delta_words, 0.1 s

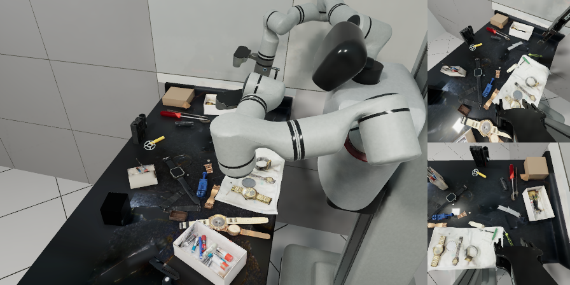R 139 664 1084, -17 98 4, 27 0 96, 62. L 63 660 768, -12 93 34, 95 0 32, 61. Camera 804, 0 61 79, 100 1 0

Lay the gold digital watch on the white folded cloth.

R right 0 tipaway 0 open 1 L left 3 up 3 near 7 tipaway 0 open 1
